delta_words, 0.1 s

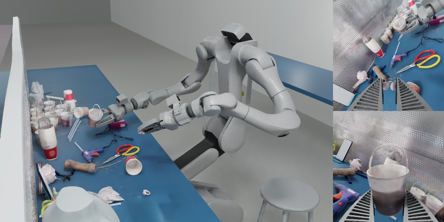R -383 691 1736, -74 14 -65, -65 -36 67, 63. L -102 608 1420, -82 48 31, 55 54 64, 28. Base. Camera 818, 0 34 94, 100 0 0

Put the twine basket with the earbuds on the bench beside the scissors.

R right 23 up 3 near 18 tipaway 3 ccw 7 tipleft 3 close 3 L up 11 away 18 tipnear 4 cw 5 close 3 B500500500
